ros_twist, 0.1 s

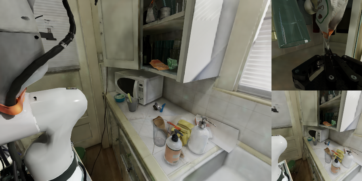R 701 161 842, 86 51 -10, -51 86 0, 3. Camera 16 -365 511, 66 66 -37, 71 -71 0

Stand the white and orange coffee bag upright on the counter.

twist: {linear: {x: -0.067, y: 0.008, z: 0.006}, angular: {x: -0.04, y: 0.04, z: -0.36}}
gripper: {position: 0.000}
